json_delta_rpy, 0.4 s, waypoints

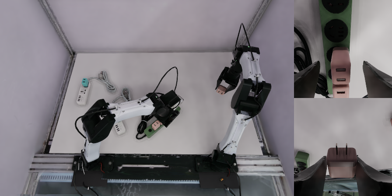R 379 -374 113, -1 12 -99, -51 -86 -9, 41. L 219 -47 65, 23 -28 -93, -74 -68 2, 65. Camera -152 10 945, 49 3 -87, 1 -100 -3

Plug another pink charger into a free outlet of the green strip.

{"right": {"position": {"x": -31.7, "y": 160.4, "z": 37.7}, "rotation": {"roll": 7.4, "pitch": 13.3, "yaw": -26.5}, "grip": 0.00}, "left": {"position": {"x": 1.6, "y": -1.0, "z": 57.5}, "rotation": {"roll": -12.7, "pitch": 6.9, "yaw": 15.3}, "grip": 0.78}}
